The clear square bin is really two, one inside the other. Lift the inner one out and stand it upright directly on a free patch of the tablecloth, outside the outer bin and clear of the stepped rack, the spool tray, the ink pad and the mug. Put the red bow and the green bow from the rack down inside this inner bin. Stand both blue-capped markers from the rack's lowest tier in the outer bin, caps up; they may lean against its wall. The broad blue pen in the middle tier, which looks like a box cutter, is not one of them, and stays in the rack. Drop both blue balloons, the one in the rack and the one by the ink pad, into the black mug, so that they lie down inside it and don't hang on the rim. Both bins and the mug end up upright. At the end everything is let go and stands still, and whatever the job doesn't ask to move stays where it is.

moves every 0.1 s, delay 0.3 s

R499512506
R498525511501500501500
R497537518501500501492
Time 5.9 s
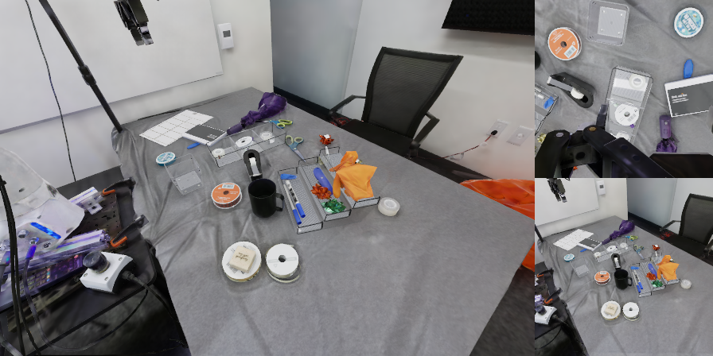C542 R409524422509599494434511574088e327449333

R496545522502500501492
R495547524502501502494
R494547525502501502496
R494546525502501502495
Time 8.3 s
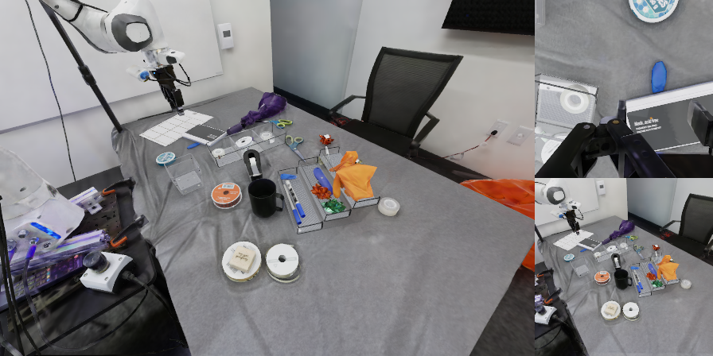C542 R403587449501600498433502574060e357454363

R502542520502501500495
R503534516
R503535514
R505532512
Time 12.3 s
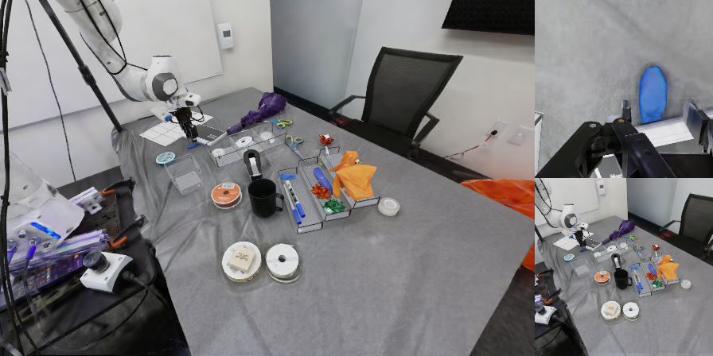C542 R402625458500600500433500575053e375474385

R500511501
R500511501
R500511501
R501510501
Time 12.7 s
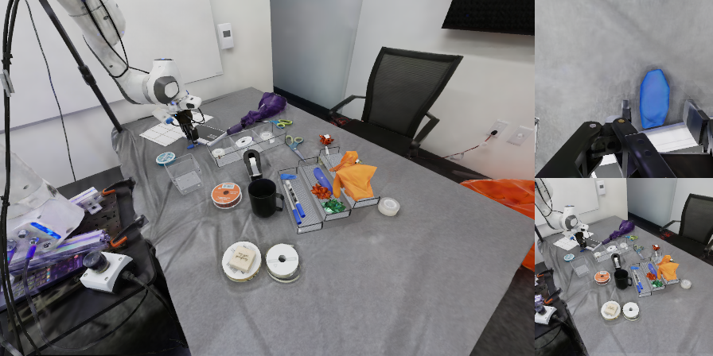C542 R402628458500600500433500575053e375476387

R501510501
R500500500
hold
hold
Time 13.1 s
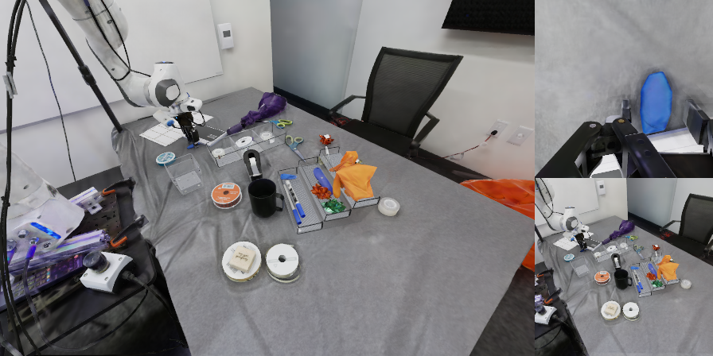C542 R402630458501600500433500575053e376477388

hold
R500499500
R500497500
R500498500500500500460
R500498500500500500460
R500498499500500500460
R499499497499500500460
R499500495499500500469
R499499495499500501473
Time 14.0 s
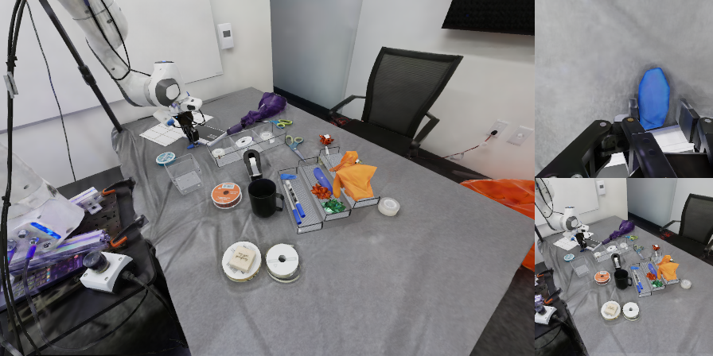C542 R402629459501600501433500574031e376477388

R499499495499500501474
R499499495499500501474
R499500495
R499499495
R499499495
R499499495
R499499495
R499499495
R498499496
R498499496
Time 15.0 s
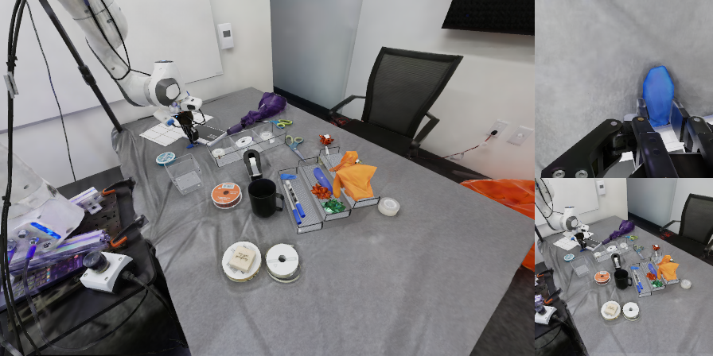C542 R403629459501600501433500575026e376477388

R497499497
R497499497
R498499498
R498499500
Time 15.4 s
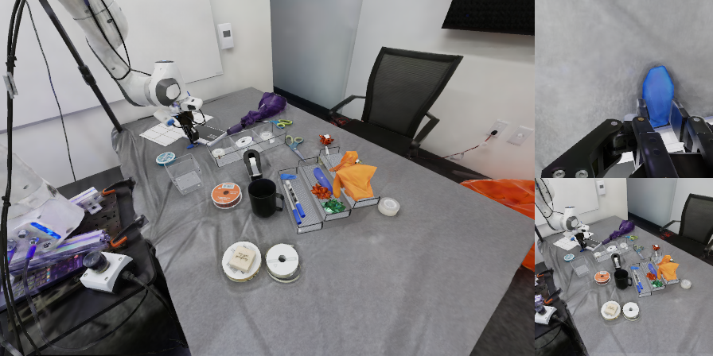C542 R403629458501600500434500575026e376477387

hold
hold
hold
R500485500
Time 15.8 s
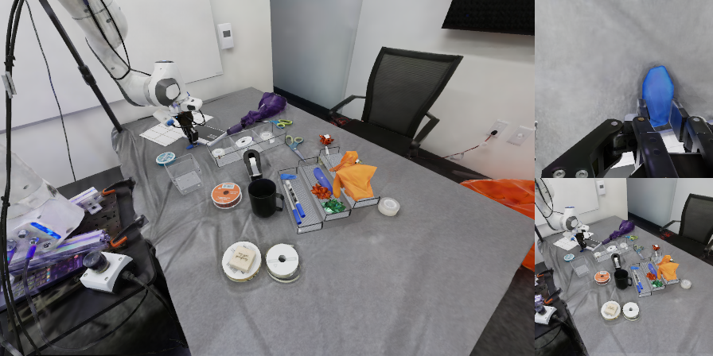C542 R403629458500600500433500575026e376476387

R501470499
R505447497
R509428494
R516419485
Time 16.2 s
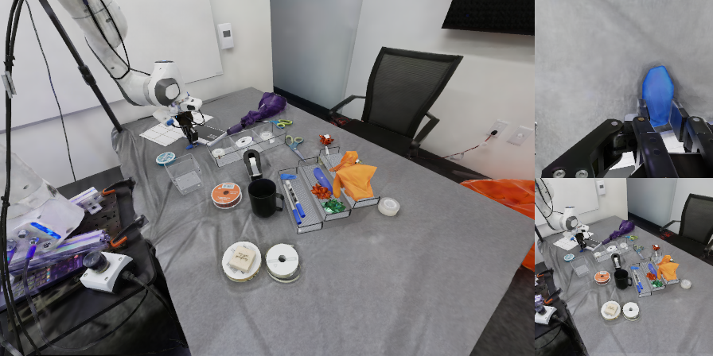C542 R402628457499600499433500574026e375474385

R522418475501501498490
R527435467
R529453463
R529468463501502498490
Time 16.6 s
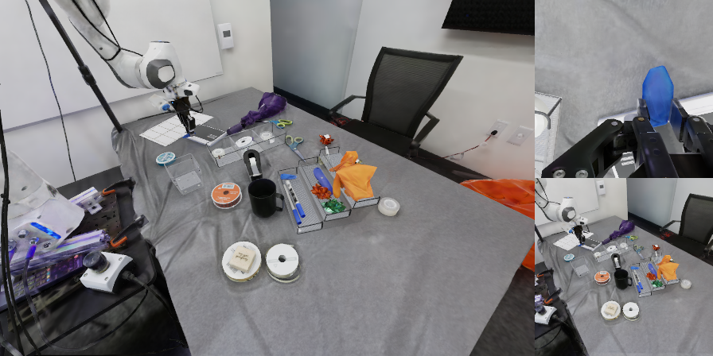C542 R405608455499600499433500575026e371465376

R522480473
R523487474
R526491473
R532493469501502499490
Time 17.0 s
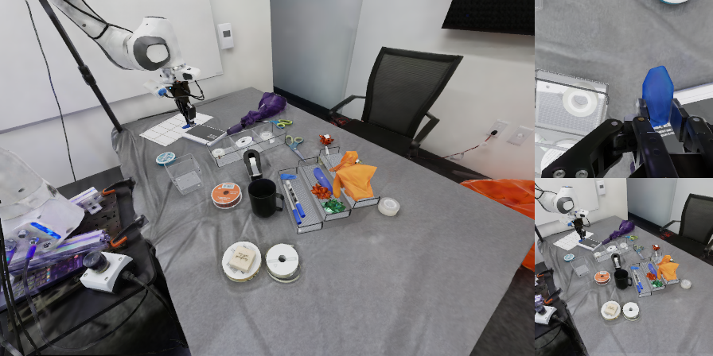C542 R413596444500600499434500576026e365458366

R529493474
R531493474
R532493473
R535494470501502498490
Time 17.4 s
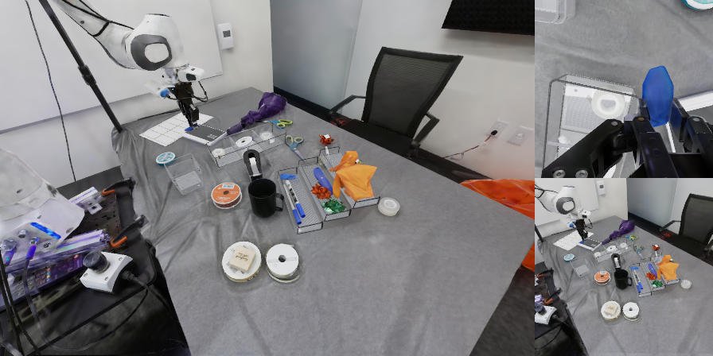C542 R420595435499600499435500576026e365456362

R530494475501502498490
R531494474502502498490
R532494473502502498490
R535494470502502498490
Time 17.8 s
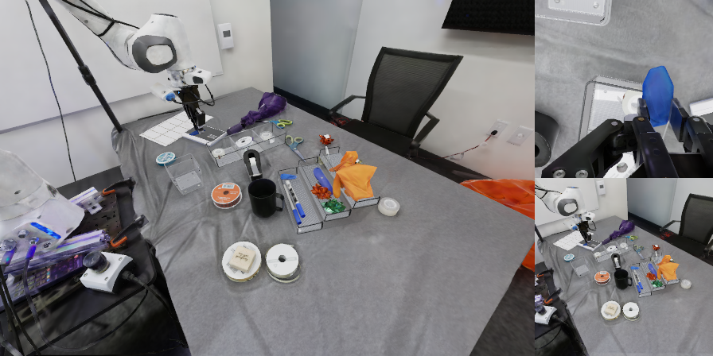C542 R428595426499600498436500577026e366456359

R531494475502502497490
R532494474501502497490
R533494474501502497490
R537494470501502497490
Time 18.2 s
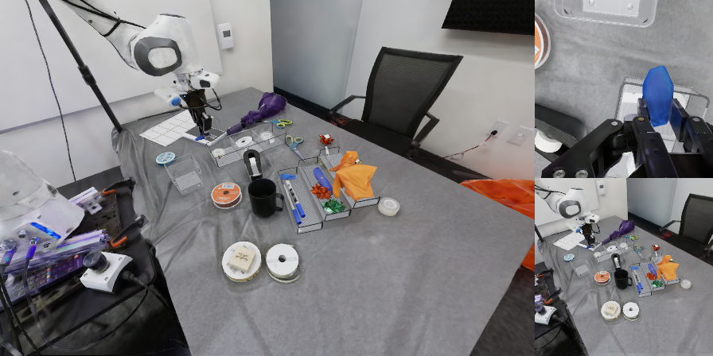C542 R436595416498600499438500578026e367455357

R533494476502501498490
R535494475502501498490
R538494475502502498490
R542494471501502497490
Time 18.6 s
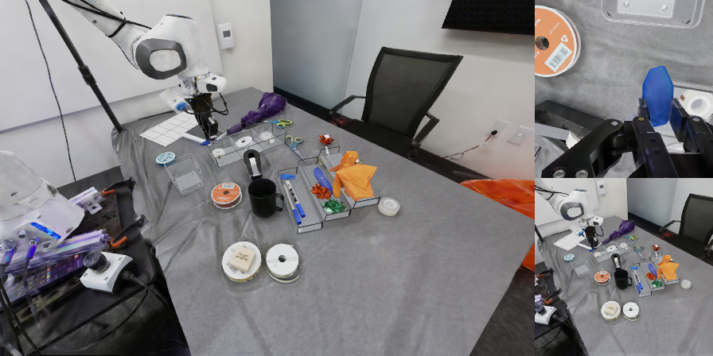C542 R443595407498600499439500579026e368455355

R537495477501502497490
R538496476
R539498475
R543499472500502499490
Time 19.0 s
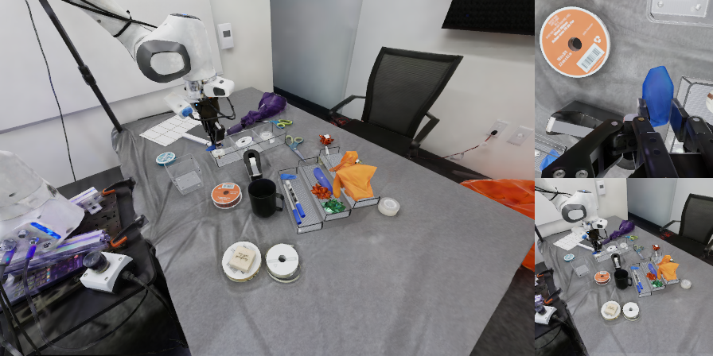C542 R450594397499600500440500580026e370456352

R539500477
R541500475
R542501474500502499490
R545501470
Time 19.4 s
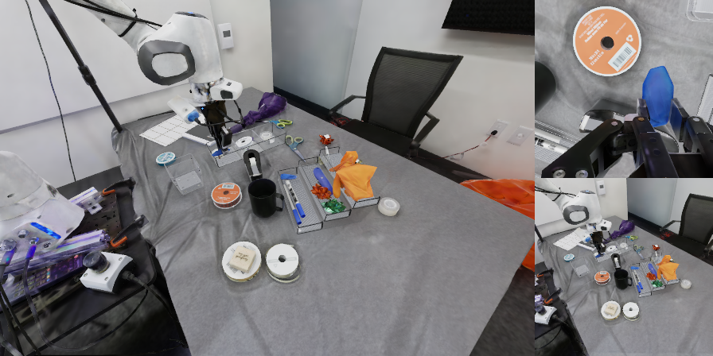C542 R457593388499600500441500581026e372456350

R540501475
R541501474500502499490
R543501473
R546501469
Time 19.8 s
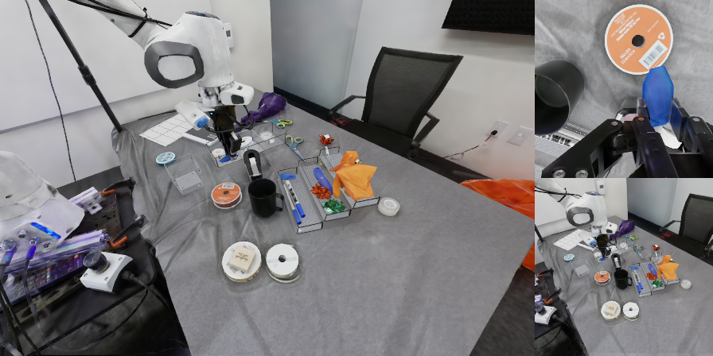C542 R465593380499600500442500582026e375457349

R541501474500502498490
R541503473
R539504475
R538504477
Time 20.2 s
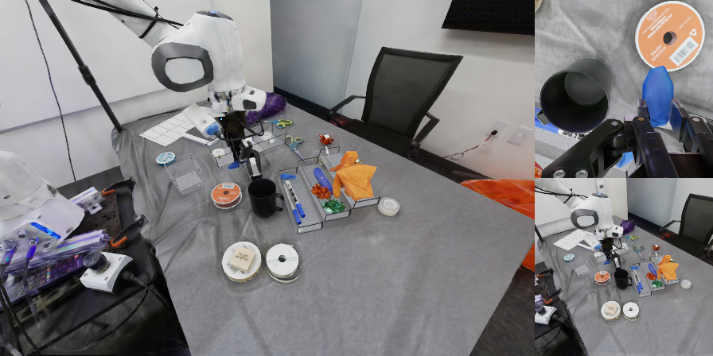C542 R473592371499600500443499582026e379459347

R536503478500501499490
R533503482
R527503488
R524505491
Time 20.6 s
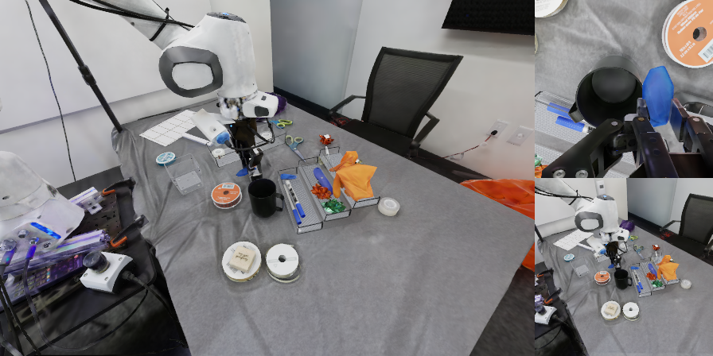C542 R479593364499600500444499583026e383461346

R522507493
R521508493
R521509492499501498490
R522509492
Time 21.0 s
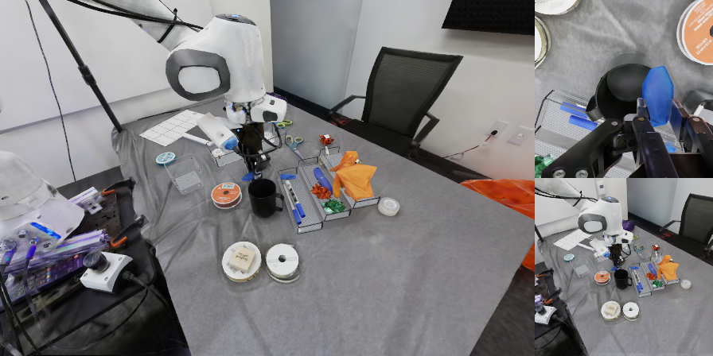C542 R483594361499600501444499583026e385463345

R522509492
R522508492
R521506494
R520504495
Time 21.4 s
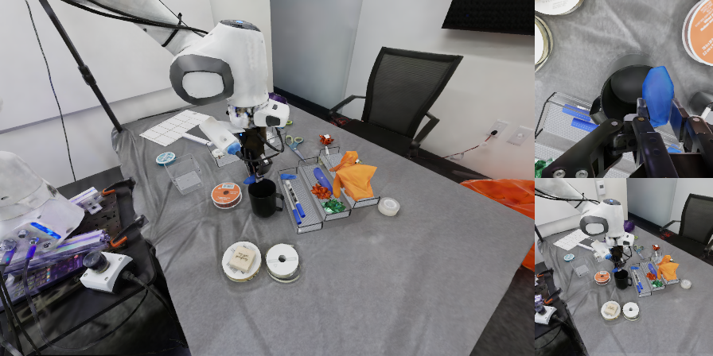C542 R484596359498600501445498583026e387464345

R519503496
R518502497500501497490
R516502497
R512503499
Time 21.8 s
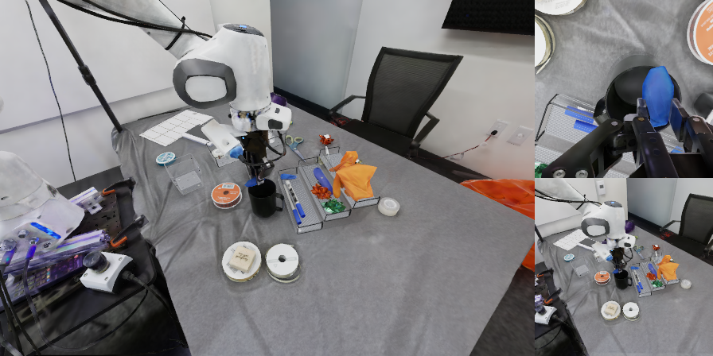C542 R485597358498600500445498583026e389465345

R507503500
R503502501
hold
R499499501
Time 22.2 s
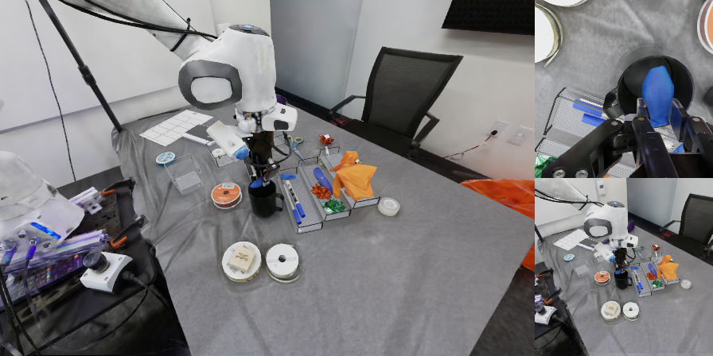C542 R489597358500600500445499584026e390467345

R498498501
R498498501
R498498501
R498498500
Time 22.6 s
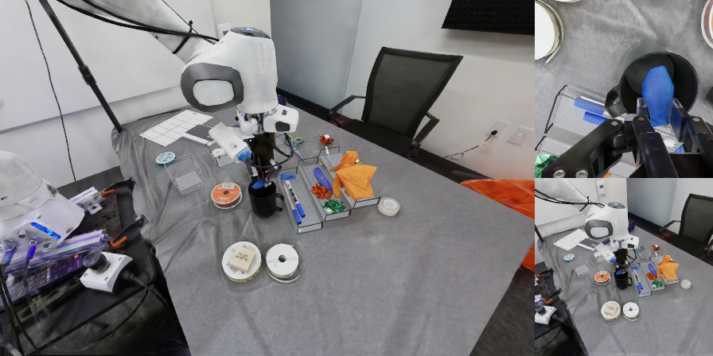C542 R489598358500600500445500584026e391467345

R498498500
R498498499
R498498499
R498498500
R498498500
R498499500
R498499500
R497500500
R497500500
R497500500
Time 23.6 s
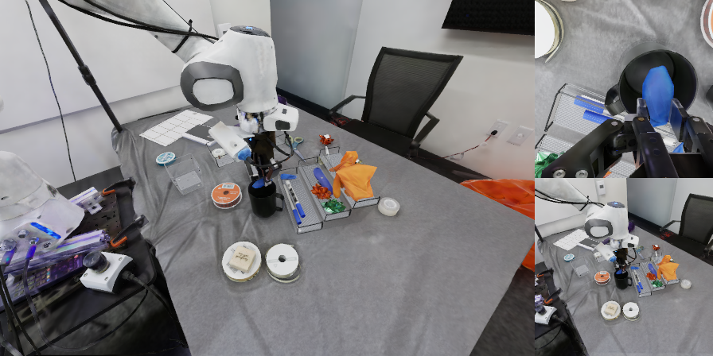C542 R489597358500600500445500584026e391467345

hold
hold
hold
hold
hold
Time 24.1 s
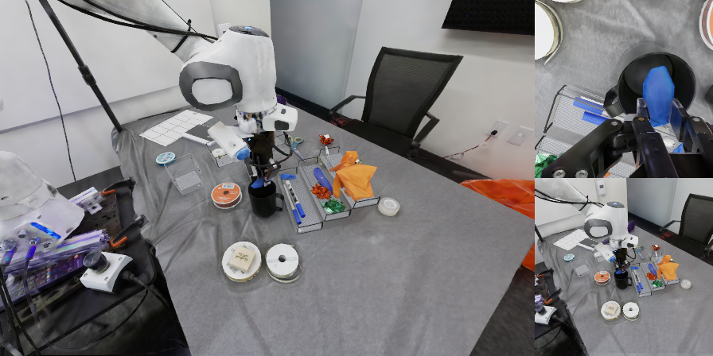C542 R489598358500600500445500584026e390467345

R500506501
R499510502
R499514503
R501514503
R503515503
R504516502
R505517501
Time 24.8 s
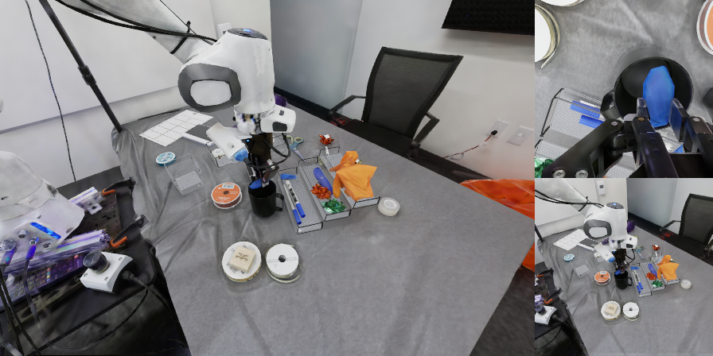C542 R487599358499600500445499584026e390467345

R505517501
R506515501
R506512501500501499514
R506509501500501499512
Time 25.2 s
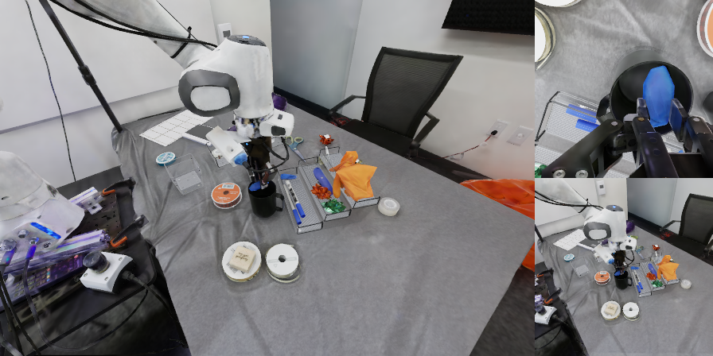C542 R487602358499600500445499583026e391467346

R506507501500501499512
R506506501500501499505
R506506501
R505506501
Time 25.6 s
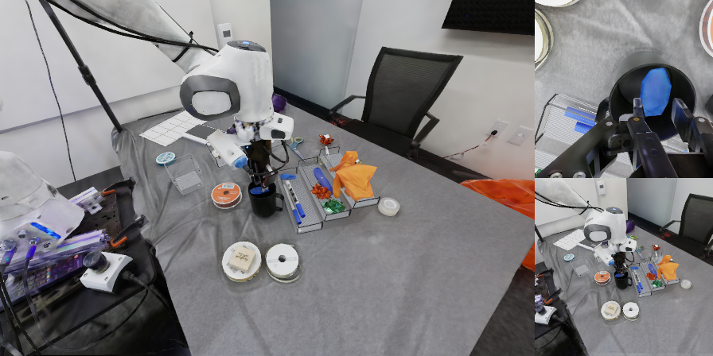C542 R487603358499600500445499583038e392468346

R504505501
R504503501
R504501501
R503499501
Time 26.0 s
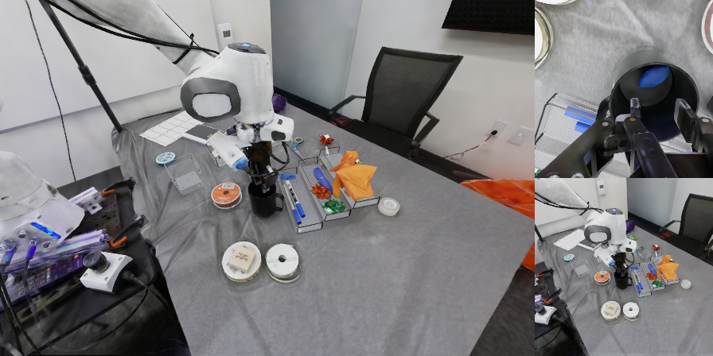C542 R487604358500600500445500584037e393469346

R502499501
hold
hold
hold
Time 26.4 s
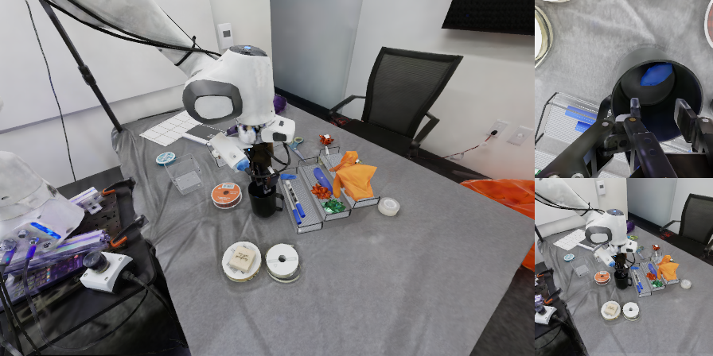C542 R488605359501600500446500584037e393469346

hold
R498487500
R497473501
R484469507
R469468513499500501500
R459472516
R449480518498499501500
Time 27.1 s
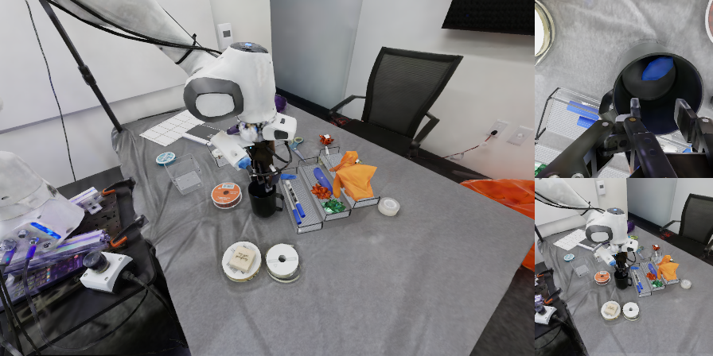C542 R489602359502600501446500584037e392468346

R443486517497499501500
R442490517497499500500
R442491517497499499500
R444492517497499498500
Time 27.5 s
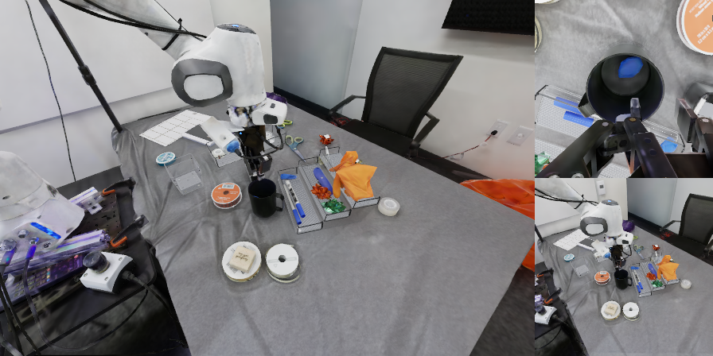C542 R481597366501600500446500584037e385463347

R445492517498499497500
R446492517498499497500
R446491516498499497500
R447491516498499497500
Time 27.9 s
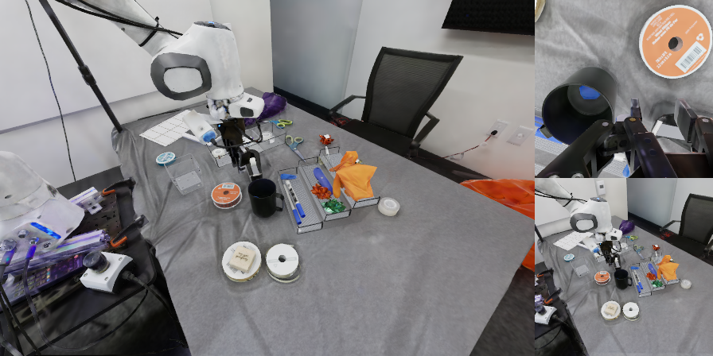C542 R466596373500600498446502584037e377458348

R447491516498499497500
R447492517498500497500
R448492516498500497500
R448492516498499496495
